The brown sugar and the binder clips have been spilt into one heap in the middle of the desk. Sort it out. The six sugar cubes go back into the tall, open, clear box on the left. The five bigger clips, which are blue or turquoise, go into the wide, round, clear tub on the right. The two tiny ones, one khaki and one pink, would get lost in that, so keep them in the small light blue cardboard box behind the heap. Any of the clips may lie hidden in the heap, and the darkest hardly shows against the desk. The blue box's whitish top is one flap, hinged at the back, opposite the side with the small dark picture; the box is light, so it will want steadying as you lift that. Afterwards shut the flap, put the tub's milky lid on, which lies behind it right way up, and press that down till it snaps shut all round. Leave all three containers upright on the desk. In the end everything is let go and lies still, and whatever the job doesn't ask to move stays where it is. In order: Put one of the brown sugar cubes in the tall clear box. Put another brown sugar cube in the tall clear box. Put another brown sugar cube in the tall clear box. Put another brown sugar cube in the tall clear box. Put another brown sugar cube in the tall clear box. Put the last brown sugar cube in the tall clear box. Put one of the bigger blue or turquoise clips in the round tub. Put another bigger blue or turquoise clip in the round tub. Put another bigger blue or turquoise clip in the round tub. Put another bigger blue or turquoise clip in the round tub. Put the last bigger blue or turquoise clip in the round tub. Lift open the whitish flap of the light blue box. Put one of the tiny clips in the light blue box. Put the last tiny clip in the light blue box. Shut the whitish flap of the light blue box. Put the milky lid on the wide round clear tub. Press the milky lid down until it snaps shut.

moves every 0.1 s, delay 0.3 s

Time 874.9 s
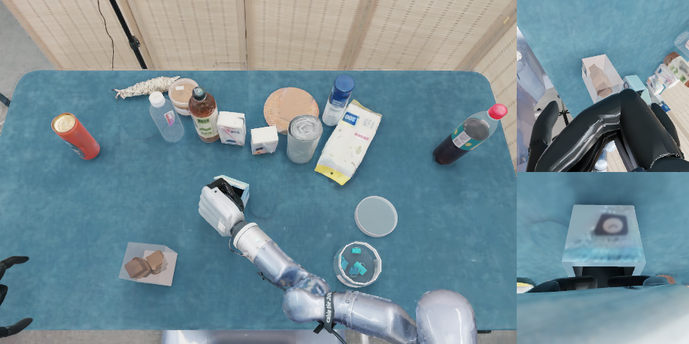C569 R483690311520582554406500535011e564626240 L396660255555576535499459591099e417626145

R503460490483501507509
R504466489482500507508
R503474498482500507508
R502480509481500507506e504461508
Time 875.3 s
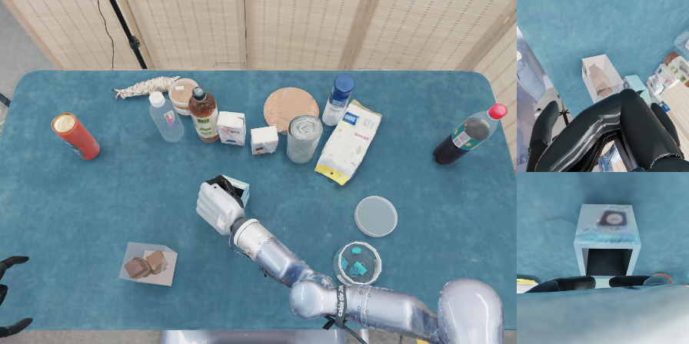C569 R484679307516590541406500535017e568615244 L396660255555576535499459591099e417626145

R502488519484500506506
R501494523488499505505
R500498519489499505500
R499498510493499503500
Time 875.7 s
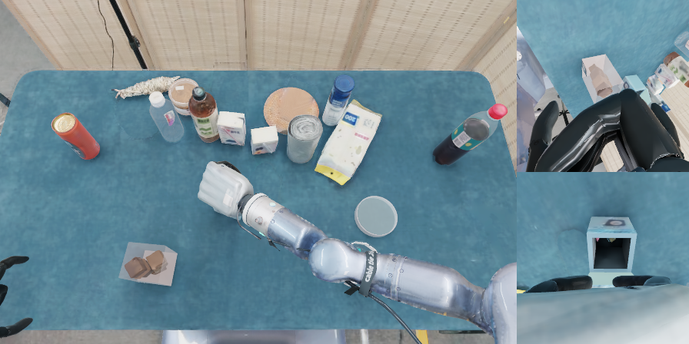C569 R485671310507598516406500535022e571601248 L396660255555576535499459591099e417626145

R497504505496499502500
R497508504497499501500
R499508504498500501500
R499505503498500501500
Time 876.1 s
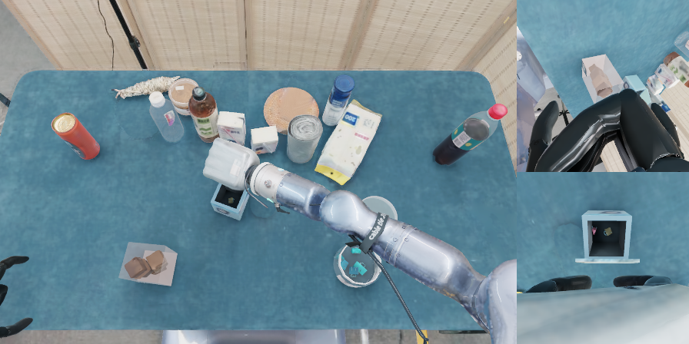C569 R486672316502600505406500535023e569600249 L396660255555576535499459591099e417626145

R499505503
R499504504498500501500
R498505503
R499504503
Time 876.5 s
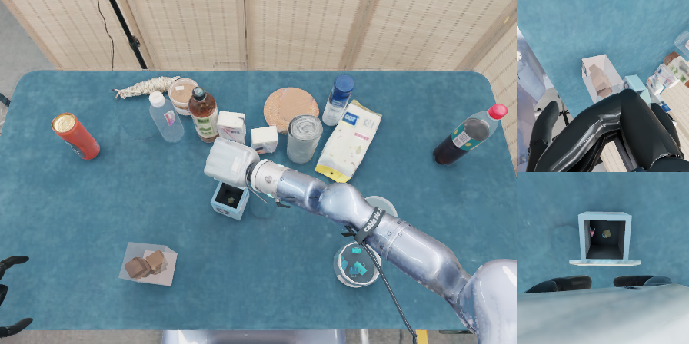C569 R486675317501600502406500535023e566603249 L396660255555576535499459591099e417626145

R498502501
hold
hold
R499498500
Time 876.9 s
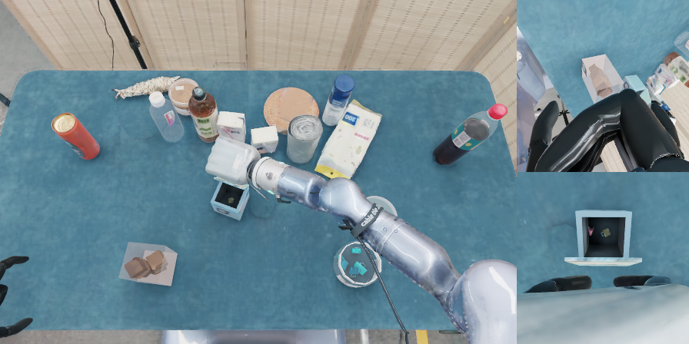C569 R486677318501600501406500535023e565605249 L396660255555576535499459591099e417626145

R499498500
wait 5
R496505490
R492509480
R493515477
R496516483
